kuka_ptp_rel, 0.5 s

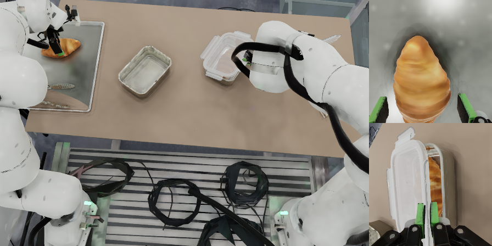R joints 50 -4 -18 -139 118 183 -48, 504 -194 107, 59 35 -72, -38 -67 -64, 5. L joints -7 15 16 -118 -6 132 82, 577 508 36, 0 0 -100, -93 -36 1, 80. Camera -149 10 1114, 37 1 -93, 5 -100 1

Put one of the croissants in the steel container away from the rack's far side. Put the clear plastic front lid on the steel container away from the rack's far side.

R: PTP_REL {A1 -3.31, A2 1.77, A3 1.11, A4 0.95, A5 11.80, A6 -2.38, A7 -12.91}
R: GRIP(0.4)
L: PTP_REL {A1 0.18, A2 1.01, A3 -0.21, A4 -0.53, A5 -0.43, A6 1.50, A7 0.31}
L: GRIP(80.8)
